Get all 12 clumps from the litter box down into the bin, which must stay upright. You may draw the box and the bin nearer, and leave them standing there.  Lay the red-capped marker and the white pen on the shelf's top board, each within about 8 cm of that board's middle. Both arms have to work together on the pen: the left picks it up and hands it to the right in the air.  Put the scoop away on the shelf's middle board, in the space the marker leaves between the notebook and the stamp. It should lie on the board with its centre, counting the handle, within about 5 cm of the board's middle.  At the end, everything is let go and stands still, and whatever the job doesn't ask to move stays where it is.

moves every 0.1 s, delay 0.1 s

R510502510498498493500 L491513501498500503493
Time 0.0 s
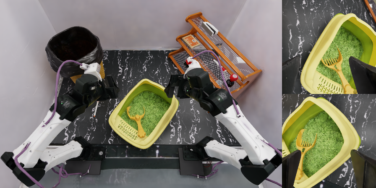C560 R534676359466557575594527522086 L459676354531553579591459492087

R519504519497497487500 L481526502495500507493
R532506533495494478500 L468543503492501511484
R538504539494491472500 L461550502491503514488
R541503541494487468500 L459555500490505516482
R543504540493485466500 L460556500490507516489
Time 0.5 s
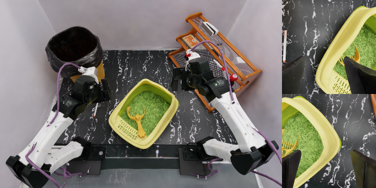C560 R545680369478568570597509521086 L447690356520564574595469501068

R545506539492484465492 L462555501490508517482
R547506539492485465492 L462555503490509516488
R549505539492486464485 L465550506492509515484
R552504540492487463490 L467546509493509514491
R554503541492488462480 L476532510497508511491
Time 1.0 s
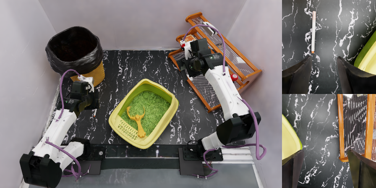C560 R562684386497581559590477536073 L430713354507580559599489504043

R555501542492488461486 L483521511500508509500
R552501538492489463481 L492507511503507505500
R549498535493490465490 L496500510504505503500
R540496526495493472489 L499497508504504501500
R532492519496495478500 L500498506503503501500
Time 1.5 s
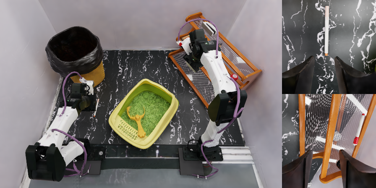C560 R580688402522583551569450552046 L424721355503583556600498499037

R521490511498497485500 L500499505
R514489506500498490500 L500499504
R510491502500500493500 L500499504
R508492501501501495500 L501499502
R507493500501501496500 L501500501
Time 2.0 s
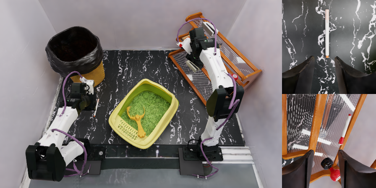C560 R585688405530581550560443556043 L424720356503582557600498497037

R506494500501501497500
R505494501
R504495501
R502496500
hold
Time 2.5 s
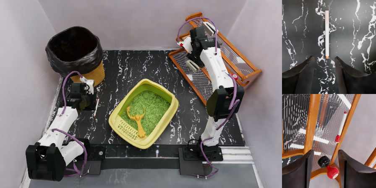C560 R587685406533579551558440555043 L424720356503582558600498497037

R500502499
R499502499
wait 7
R504508503502503494490
R509514506505506488490
R516521510508509481480
R518520514513511477486
